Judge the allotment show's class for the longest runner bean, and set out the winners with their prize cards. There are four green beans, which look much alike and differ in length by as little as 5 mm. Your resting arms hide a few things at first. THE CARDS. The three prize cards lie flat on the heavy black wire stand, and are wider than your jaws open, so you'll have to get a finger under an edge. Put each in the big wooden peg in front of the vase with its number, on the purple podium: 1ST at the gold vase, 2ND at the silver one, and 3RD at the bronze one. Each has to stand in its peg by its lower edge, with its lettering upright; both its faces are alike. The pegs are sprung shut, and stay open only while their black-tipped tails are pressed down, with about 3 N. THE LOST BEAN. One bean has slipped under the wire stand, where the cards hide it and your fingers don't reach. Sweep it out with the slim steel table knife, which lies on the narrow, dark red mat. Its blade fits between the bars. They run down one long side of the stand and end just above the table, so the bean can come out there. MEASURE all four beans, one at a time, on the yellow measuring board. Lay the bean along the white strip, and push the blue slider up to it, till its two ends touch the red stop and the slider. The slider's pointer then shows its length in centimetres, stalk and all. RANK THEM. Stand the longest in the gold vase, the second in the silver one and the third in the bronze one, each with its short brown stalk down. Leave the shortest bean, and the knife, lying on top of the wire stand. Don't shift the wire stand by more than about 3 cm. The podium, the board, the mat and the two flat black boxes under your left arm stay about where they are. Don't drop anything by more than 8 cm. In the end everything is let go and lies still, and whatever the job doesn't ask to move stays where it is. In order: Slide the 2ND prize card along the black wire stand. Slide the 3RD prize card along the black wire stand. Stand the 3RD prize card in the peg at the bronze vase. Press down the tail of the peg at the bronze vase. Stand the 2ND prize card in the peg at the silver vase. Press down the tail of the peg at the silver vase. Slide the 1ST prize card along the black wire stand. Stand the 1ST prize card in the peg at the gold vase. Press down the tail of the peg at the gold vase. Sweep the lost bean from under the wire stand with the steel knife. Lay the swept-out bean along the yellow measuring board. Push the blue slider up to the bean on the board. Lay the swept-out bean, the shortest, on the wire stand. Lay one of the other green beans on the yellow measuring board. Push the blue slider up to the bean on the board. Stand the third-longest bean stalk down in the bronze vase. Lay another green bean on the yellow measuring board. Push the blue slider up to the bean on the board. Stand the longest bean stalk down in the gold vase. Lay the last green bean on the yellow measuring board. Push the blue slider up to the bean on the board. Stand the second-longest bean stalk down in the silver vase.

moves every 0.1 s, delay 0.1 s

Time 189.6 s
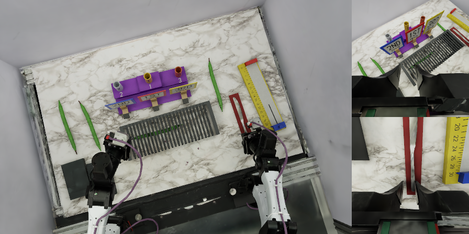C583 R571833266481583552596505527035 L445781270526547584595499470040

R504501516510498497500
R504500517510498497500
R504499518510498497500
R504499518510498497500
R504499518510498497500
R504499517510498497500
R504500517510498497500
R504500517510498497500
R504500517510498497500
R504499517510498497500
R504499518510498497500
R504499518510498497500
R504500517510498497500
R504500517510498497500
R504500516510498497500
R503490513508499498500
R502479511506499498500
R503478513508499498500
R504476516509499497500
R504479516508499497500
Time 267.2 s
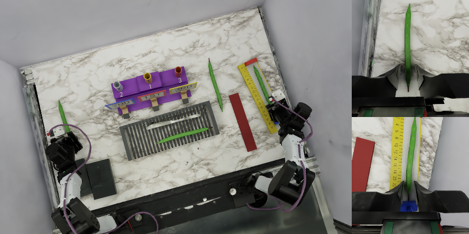C583 R599829305477565573587480545032 L374834269470565570592500540043

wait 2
R500483499
R500466499
R504454490496507501500
R510443485493514502500
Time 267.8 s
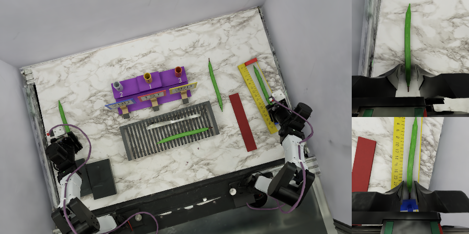C583 R599829304477566572587481546032 L374834269470565570592500540043

R516457472488523503500
R518479459482530506500
R518499450477535509500
R519506447475537510500
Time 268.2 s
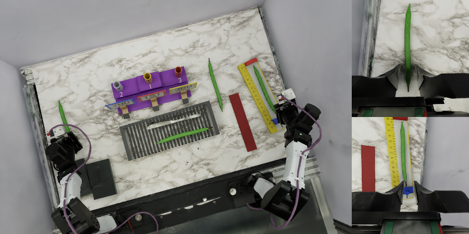C583 R604815299490571570594483530032 L374834269470565570592500540043

R516506457480532507500
R514504467486526505500
R508505481492517502500
R505508489496511502500
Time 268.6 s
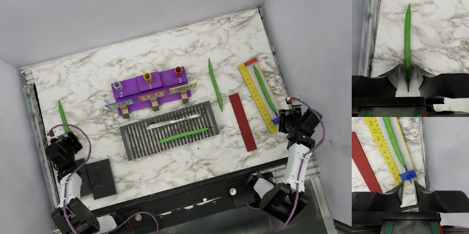C583 R608820287503583555600492506032 L374834269470565570592500540043

R501510493498507501500
R499512495499505501500
R500510499500504501500
R502508503501503500500
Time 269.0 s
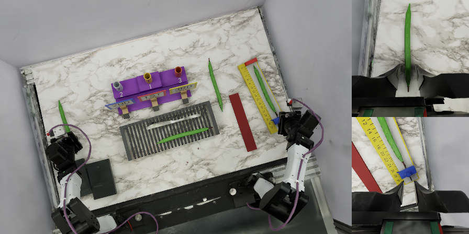C583 R609823284505585552600493501032 L374834269470565570592500540043

R502508504502503500500
R502510503501503501500
R501507502501503501500
R501503503501503501500
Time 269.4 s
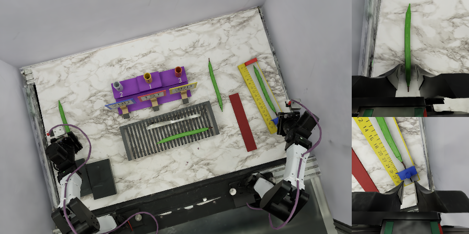C583 R609826284506585552600493501032 L374834269470565570592500540043

R501500503501503501500
R500499503
R500500502
hold
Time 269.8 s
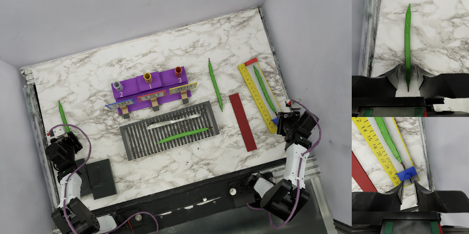C583 R609827284506585553600493500032 L374834269470565570592500540043

hold
hold
hold
R500498501
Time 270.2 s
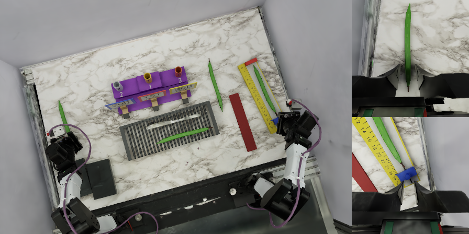C583 R609827284506585552600494498032 L374834269470565570592500540043

R500498501
R500498501
R501498501
R500498504
R500497507
R499496510
R500495512
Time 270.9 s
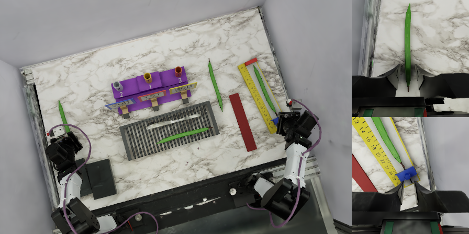C583 R609827284506585552600494497032 L374834269470565570592500540043

R499493515
R498494515
R497495514
R496496514
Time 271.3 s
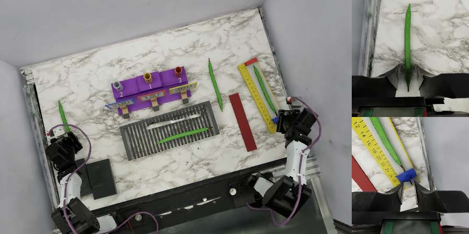C583 R609827286507586551600494497032 L374834269470565570592500540043

R496496514
R496497514
R497497512
R498497510
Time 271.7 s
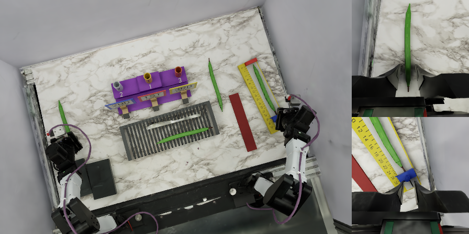C583 R608827288507586551600494497032 L374834269470565570592500540043

R499497508
R500497507
R499497507
R499497507
R500497507
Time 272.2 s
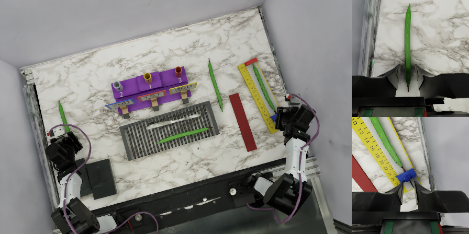C583 R608827289507586551600494497032 L374834269470565570592500540043

R500497506
R500497506
R499498503
R499498500
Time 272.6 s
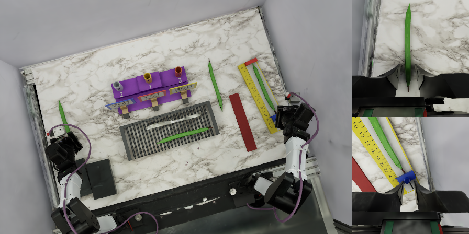C583 R608827291508585552600493497032 L374834269470565570592500540043

R499498499
R499498499
R499498499
hold
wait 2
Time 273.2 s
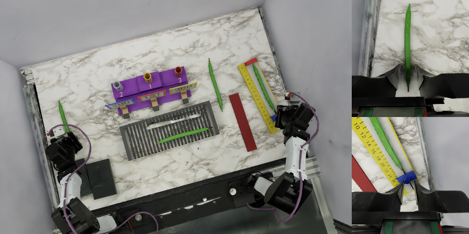C583 R608827291507585552600493497032 L374834269470565570592500540043

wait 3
R499497500
R498495501
R497496503
R496497504
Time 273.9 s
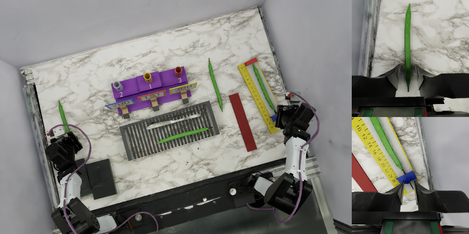C583 R608826291507584553600493497032 L374834269470565570592500540043

R494501505
R493503506
R495505504
R498506502
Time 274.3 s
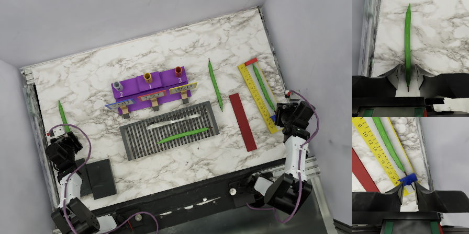C583 R607824293507584554600494498032 L374834269470565570592500540043

R500507499
R501508498
R501508498497500500500
R501508498497500499476
